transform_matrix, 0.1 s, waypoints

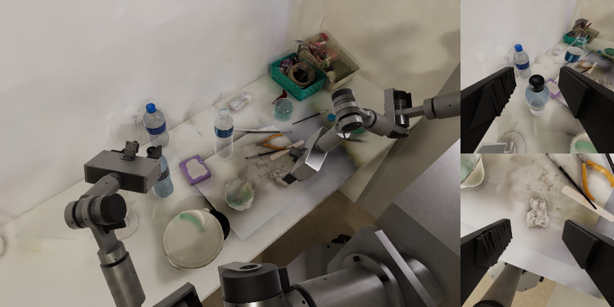R 310 -36 81, 32 12 -94, 37 -93 1, 69. L 528 319 259, 55 -67 -50, -78 -63 0, 57. Camera -4 467 952, 45 -36 -81, -63 -78 0
right matrix: 0.871 0.375 0.317 0.310 0.355 -0.927 0.121 -0.036 0.339 0.007 -0.941 0.081; gripper: 0.069
left matrix: 0.314 -0.775 0.548 0.528 -0.386 -0.632 -0.672 0.319 0.867 -0.001 -0.497 0.259; gripper: 0.057

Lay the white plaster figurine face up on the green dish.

right matrix: 0.872 0.369 0.322 0.320 0.350 -0.929 0.117 -0.031 0.342 0.011 -0.939 0.061; gripper: 0.068
left matrix: 0.316 -0.771 0.552 0.528 -0.383 -0.636 -0.670 0.319 0.868 0.000 -0.497 0.259; gripper: 0.055
